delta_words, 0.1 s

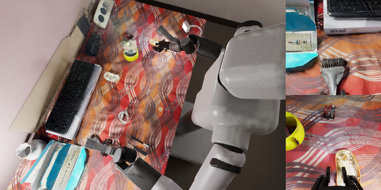R 82 1005 655, -62 67 41, 55 0 83, 24. L -222 1011 23, -54 82 17, 30 0 95, 38. Camera 1025, 0 95 30, 100 0 0

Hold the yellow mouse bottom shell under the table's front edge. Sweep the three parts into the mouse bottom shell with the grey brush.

R right 0 close 1 L right 0 tipaway 0 open 1
